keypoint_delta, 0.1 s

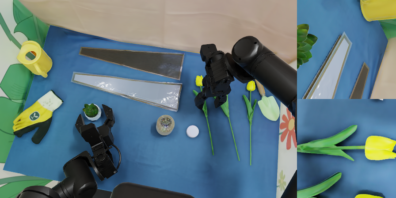R 223 939 244, 3 98 -20, 99 0 13, 51. L -216 980 229, -35 52 78, 91 -1 42, 86. Camera 1011, 0 96 27, 100 0 0

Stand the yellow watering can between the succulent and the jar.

R500500500504500501495500499 L506482480504500502497500497
